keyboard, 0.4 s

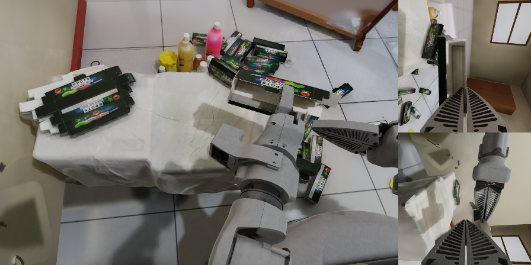R 277 431 225, -91 14 38, -8 -98 16, 0. L 200 388 278, 38 23 90, -3 -97 26, 3. Camera 908, 5 90 43, 100 -6 0

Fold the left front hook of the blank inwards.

R> d1 r27 w19 L> x3
